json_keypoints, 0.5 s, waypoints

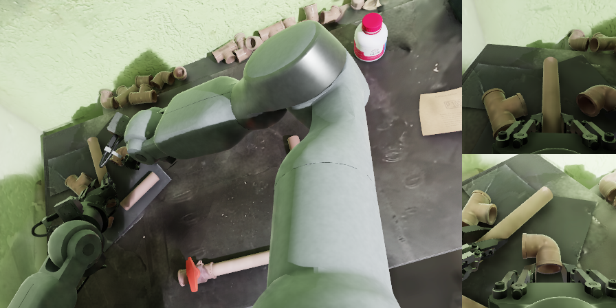R 548 131 22, 35 51 -78, 79 -61 -4, 34. L 521 220 18, 78 12 -61, 16 -99 0, 25. Camera 76 -244 847, 42 14 -90, -24 -94 -26
{"right": {"points": [505.9, 69.9, 116.2, 526.9, 147.7, 23.3, 569.8, 114.5, 21.0]}, "left": {"points": [426.7, 205.3, 91.0, 524.4, 197.8, 18.1, 517.3, 242.5, 18.1]}}

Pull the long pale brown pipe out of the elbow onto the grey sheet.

{"right": {"points": [503.9, 73.5, 109.8, 538.9, 140.6, 16.1, 554.6, 128.3, 15.3]}, "left": {"points": [428.8, 204.3, 86.2, 524.6, 207.7, 13.3, 521.7, 227.5, 13.1]}}
